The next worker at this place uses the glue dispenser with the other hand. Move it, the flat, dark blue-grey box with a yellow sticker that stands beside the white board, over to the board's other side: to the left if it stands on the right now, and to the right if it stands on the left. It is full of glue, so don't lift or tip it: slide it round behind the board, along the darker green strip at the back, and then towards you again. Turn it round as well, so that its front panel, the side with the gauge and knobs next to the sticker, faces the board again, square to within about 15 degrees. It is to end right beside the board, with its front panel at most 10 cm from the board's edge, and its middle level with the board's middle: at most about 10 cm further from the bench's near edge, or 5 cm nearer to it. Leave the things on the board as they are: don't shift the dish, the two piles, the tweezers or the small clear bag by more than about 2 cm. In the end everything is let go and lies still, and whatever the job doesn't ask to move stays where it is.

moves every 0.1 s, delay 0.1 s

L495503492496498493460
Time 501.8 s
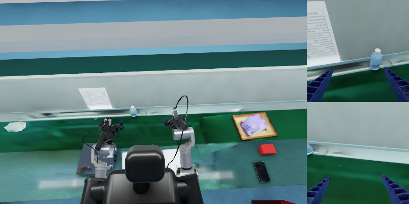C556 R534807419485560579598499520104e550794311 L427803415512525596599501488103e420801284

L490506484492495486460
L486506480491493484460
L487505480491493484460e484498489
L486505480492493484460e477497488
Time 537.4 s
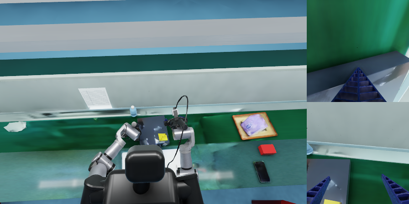C556 R534807419485560579598499520104e550794311 L468851405506593536487465593000e424782326

L526490501e506492509
L510499501502502498500
L495508499
L494515498
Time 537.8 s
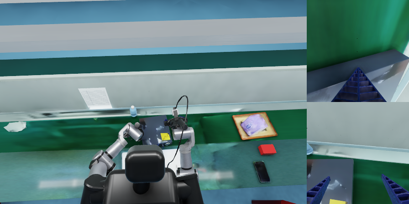C556 R534807419485560579598499520104e550794311 L472849405506593537486464592000e425781327

L494519498
L503510499
L510501500
L514495502e506491509
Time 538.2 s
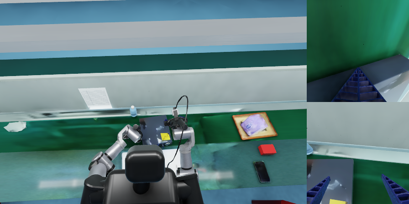C556 R534807419485560579598499520104e550794311 L471855405508592538486464592000e424782326

L512495501e504491510
L517493501501500500500
L523490501
L527489501501500497500
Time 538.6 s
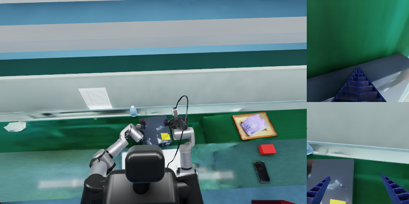C556 R534807419485560579598499520104e550794311 L473854405504593537485464592000e426780328

L526489502502500497500
L525490502
L526490501502500498500e510490509
L526489501e510489510
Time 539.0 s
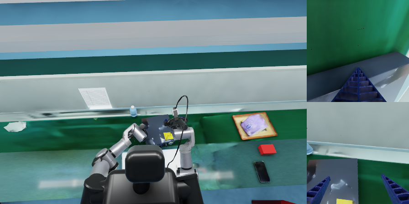C556 R534807419485560579598499520104e550794311 L478852405504593537482464591000e430778329

L525489503502501498500
L525490502
L526489502502500498500
L524490502
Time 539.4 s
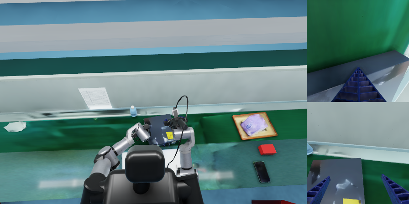C556 R534807419485560579598499520104e550794311 L484850406503592538480463591000e433775332

L515492501e501491506
L507493500e493492506
L503493500
L500495499
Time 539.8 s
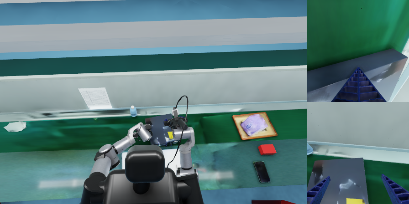C556 R534807419485560579598499520104e550794311 L486848406504592539480463591000e433773334

L497497498
L497499498
L498501499
Le498496503
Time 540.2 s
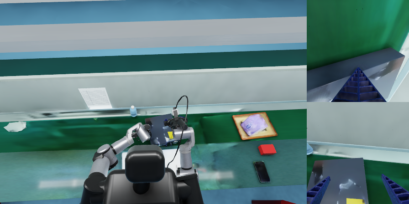C556 R534807419485560579598499520104e550794311 L486847406505592540481462590000e431773333

Le498496503
L498499501
hold
hold
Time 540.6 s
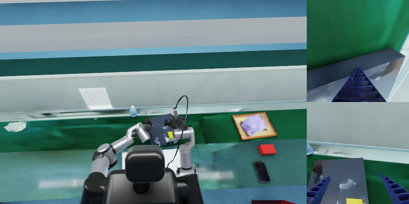C556 R534807419485560579598499520104e549794311 L486847405505592540480462590000e430773334

hold
R489505501498505506460 L495494499
R478510502496511512460 L490488498
R474510502497510511460e490500502 L490477497
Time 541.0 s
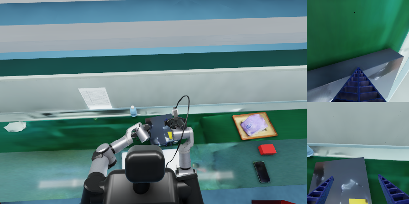C556 R533807419485560578599502516091e548795311 L485846405505592540481462590000e429773334

R478508502498508509460e500499503 L494468495
R483508501497507507460 L496463496
R488505501498504505460 L499476498
R484504502498505506473e502498504 L487487494
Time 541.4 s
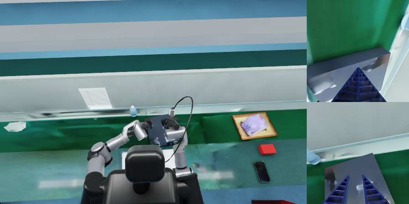C556 R523811420487562577598518502019e543795312 L481834403505592539480462590000e422770335

R481506502497509509490e501498505 L475491487
R481506502498507507500 L472493487
R480506502498508508500 L476492486
R477506502497509509500e492498505 L472491484
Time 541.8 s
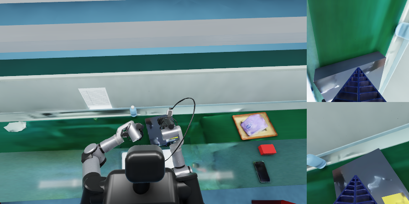C556 R516813421489563577595530489000e541794313 L472830399505592540480462590000e412770333

R478505502498508508500e500497507 L474491486
R481506502498508507500 L475492486
R479507502498509509500 L472491485
R478506502498507508500e494497505 L473492486e477502484
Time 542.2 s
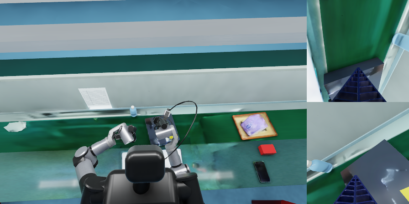C556 R508816421491565576588541475000e538793315 L460826393505592540480462590000e401769328

R489504500499503504500e510497507 L487495492e490504491
R489504501499505504500 L485495492
R492503501499504504500e502497505 L487496494e488497493
R484505501499505506500e501496507 L481495491
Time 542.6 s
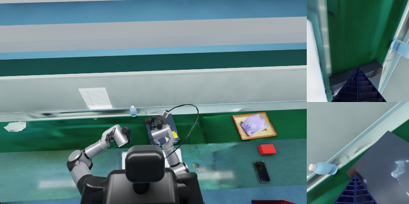C556 R502818421492566575581548467000e536792316 L453824389505592540480462590000e394769323

R487506503499507506500 L480493488
R480509501498507507500 L473491487
R488505501498505505500e500496507 L485495491e486495490
R487507501498506505500e503495509 L482494491
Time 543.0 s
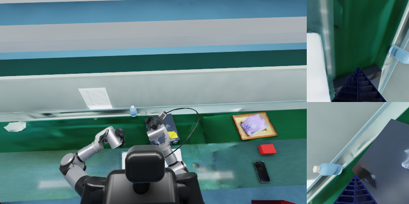C556 R496820422492567574573555458000e534791318 L444821385505592540480462590000e386766318

R488507503499507505500 L480493489
R489505500499503503500e501497505 L486496494e489494491
R489506501499505505500 L486495491
R485510502499509507500 L476492487
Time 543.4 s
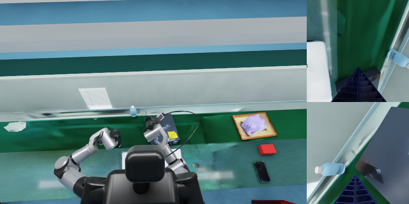C556 R492823422494568574565559451000e534790321 L437819381505592540480462590000e380764313

R487508500499506505500e499496506 L481494492e486490486
R491506500499504504500e507495509 L487495493
R491510502499507505500 L480493488
R490508501499505504500e498496505 L483495492e488489486
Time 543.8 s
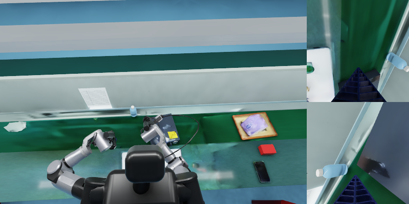C556 R487826423496568573554563444000e533788323 L429816377505592540481462590000e374759307

R489508500499505505500e500495507 L484495492
R490509502499507506500 L481493489
R492507501499504503500 L485496492
R491508501499505505500 L496499497
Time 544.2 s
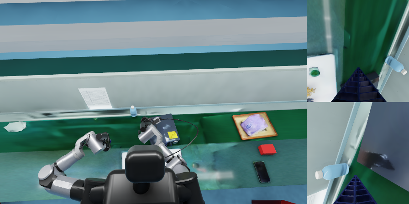C556 R483830423496569572544566439000e532787324 L421814374505592540480462590000e369754300

R494505501500505504500e505494509 Le500500500
R493508499499505504500e506492511
R494508503499505504500
R493508501499504504500
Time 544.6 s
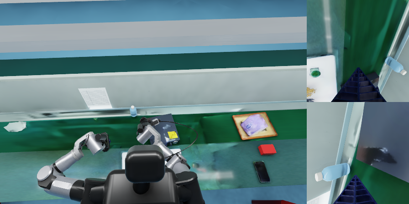C556 R480833423497570572534568435000e531785327 L421814373505592540480462590000e368753299

R493506500499505504500
R494506500499505504500e501493509
R494505500500504503500e505491511
R498504502501503501500
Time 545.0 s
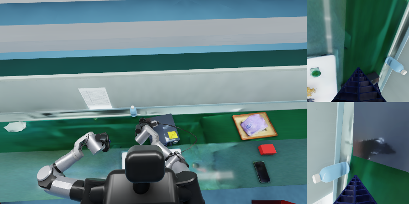C556 R477836423498571570524569432000e529784328 L421814373505592540480462590000e368753299

R496505501500504503500
R496505501499504504500
R496503501499503503500e503492509
R498501500e505492510
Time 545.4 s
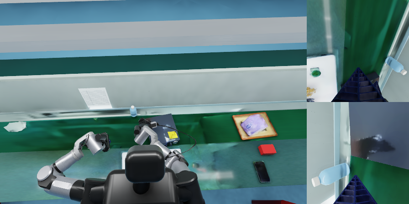C556 R476838423499571570518569430000e529783329 L421814373505592540480462590000e368753299

R501499502
hold
hold
hold
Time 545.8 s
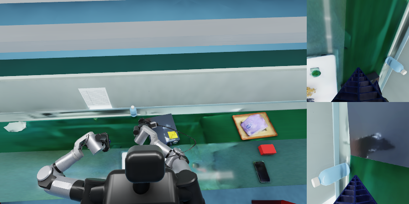C556 R475838424499571570516569430000e530781331 L421814373505592540480462590000e368753299

hold
R504513500
R508526502
R512535502
R510535503e499497503
R508524502e502495506
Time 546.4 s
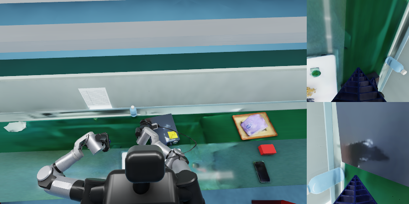C556 R477848425498571570515570430000e529781331 L421814373505592540480462590000e368753299

R510510504
R508503505
R509502505
R510501505
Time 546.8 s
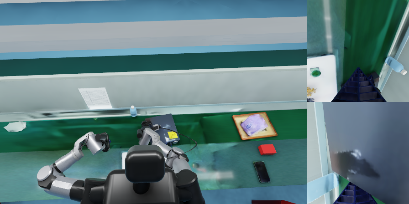C556 R480853426498571570516569430000e530780332 L421814373505592540480462590000e368753299

R510501505e509495507
R515500507500502499500e508493508
R520499509501504497500
R525499510501506498500
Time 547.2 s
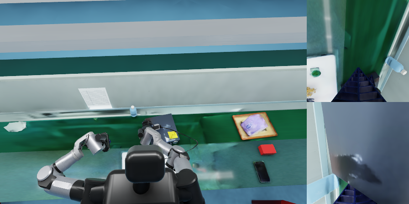C556 R481853427497572570515569430000e531778334 L421814373505592540480462590000e368753299

R527501511500506498500
R529503512500507498500
R530502511500508497500
R528502507500507497500
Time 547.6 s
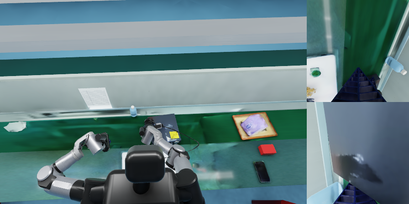C556 R486852430501571570511570429000e531777335 L421814373505592540480462590000e368753299

R534501507499509497500e506493507
R534501509499508497500e505492508
R530501509500507496500
R530503508500507497500
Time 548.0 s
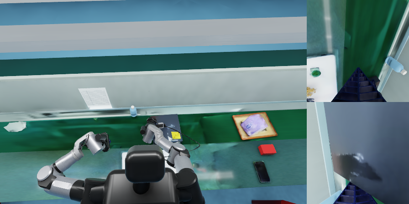C556 R492852433507571570505570428000e532775337 L421814373505592540480462590000e368753299

R529503507500506498500
R526502505500505498500
R520501502500504497500
R512501501499503497500
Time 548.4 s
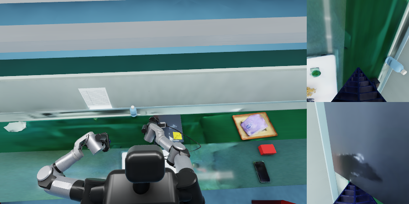C556 R497852435510571570502570428000e532774337 L421814373505592540480462590000e368753299

R507502501499502498500
R504500500
R502499499
R500499499e498494504
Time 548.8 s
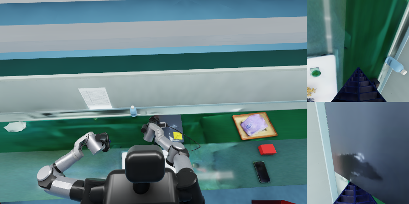C556 R497851435512571569502569428000e531774338 L421814373505592540480462590000e368753299

R499500501e496493505
R501499503
R501502501
R500503502
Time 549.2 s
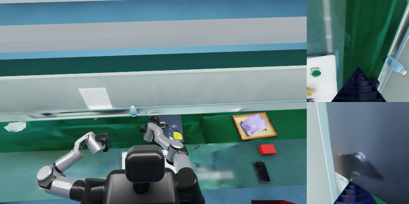C556 R497851435513571569502569428000e530772339 L421814373505592540480462590000e368753299

R500503502
R500500500
R500500500
hold
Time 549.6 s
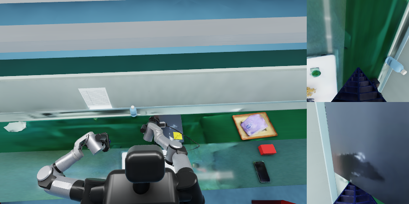C556 R497852436513571569502569428000e528772339 L421814373505592540480462590000e368753299

hold
hold
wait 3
R496499491
R491499484500499500500
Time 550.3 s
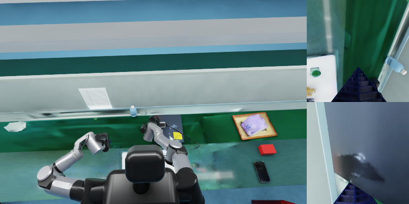C556 R497852435513571569502569428000e529772339 L421814373505592540480462590000e368753299

R495500481
R501501482501498500500
R506502491
R506502498
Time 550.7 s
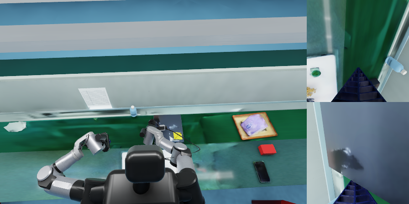C556 R496852428512571569503570428000e536775337 L421814373505592540480462590000e368753299

R510501503
R510502503
R515503505500502500500
R522501505500504499500
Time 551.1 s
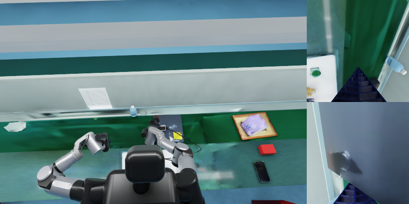C556 R497852429510571570503570428000e539776337 L421814373505592540480462590000e368753299

R528500505500506498500
R532500505500507497500
R531501506500506498500e509495504
R531503507500506498500e508495504
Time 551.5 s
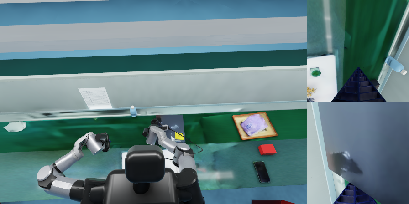C556 R501852430513571569499570428000e540775337 L421814373505592540480462590000e368753299

R536503508500507497500
R537504507500507497500
R536502505500507497500
R537501502500508497500
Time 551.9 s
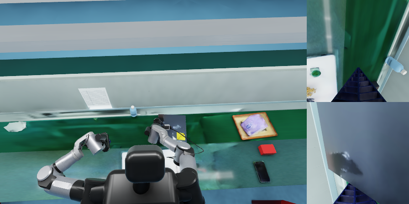C556 R507852432515571568495570429000e541774338 L421814373505592540480462590000e368753299

R536500501499508497500
R530500501499506497500
R529501502500506498500
R532500502500507498500
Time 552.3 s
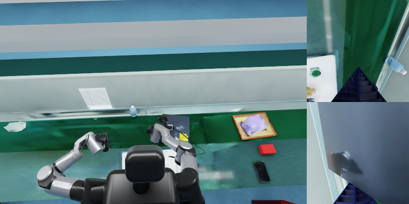C556 R514852433521572567490569429000e543774338 L421814373505592540480462590000e368753299

R533502502500507498500
R533502501500507498500
R533503501499506497500
R536502500499507497500
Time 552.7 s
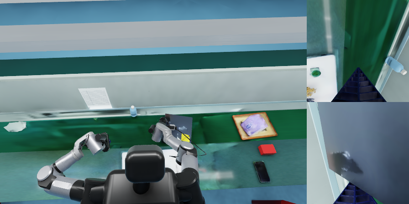C556 R520852434524571566486570430000e545774338 L421814373505592540480462590000e368753299

R535501498499508497500
R536502499500508497500
R532503500500506498500
R534504500499506498500
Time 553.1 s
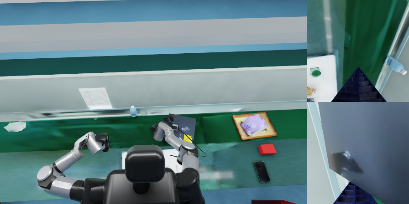C556 R527852434528571564482570431000e547773338 L421814373505592540480462590000e368753299

R537504498499508497500
R536502495499508497500
R536501494499507497500
R534503495499507497500
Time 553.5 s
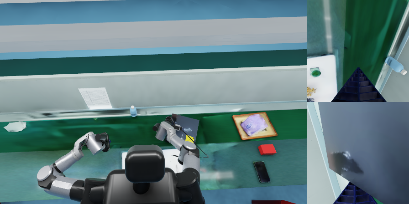C556 R534852434532571562478570432000e548773338 L421814373505592540480462590000e368753299

R530504497499507498500
R532504497499507498500
R538503495499508497500e507503496
R540503494499508497500
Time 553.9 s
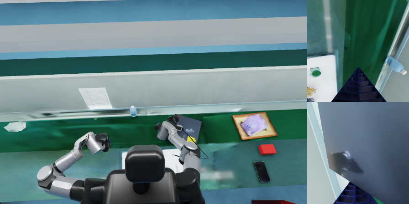C556 R537852434534572561474569433000e550773338 L421814373505592540480462590000e368753299

R549502491499510496500e513504494
R553503491499511496500e514505493
R553506490498510496500
R537504490498507497500e512501496
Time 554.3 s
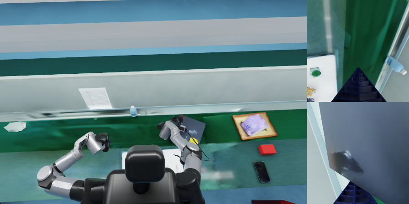C556 R546851434539571558470570435000e552774337 L421814373505592540480462590000e368753299

R534503492499506497500
R522501493499505497500
R509499496499503498500
R506500498
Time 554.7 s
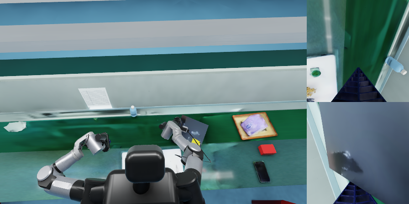C556 R551852432542571556468570436000e554774337 L421814373505592540480462590000e368753299

R503499500
R500498501
R499498502
R499500503
